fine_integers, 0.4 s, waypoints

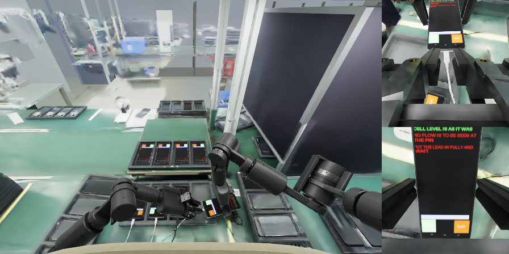R 449 -140 57, 5 -17 -99, -97 -26 0, 73. L 421 -31 92, 16 -68 -71, -98 -22 -1, 17. Base. Camera 113 0 753, 80 0 -61, 0 -100 0
44866,-13955,5672,24065,-18437,2120,7346,42104,-3085,9222,19791,-15898,8211,1745,0,0,0

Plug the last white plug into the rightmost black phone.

44981,-13704,5823,24179,-18446,2155,6262,42512,4760,7762,18548,-17062,7350,1968,-3,2,3
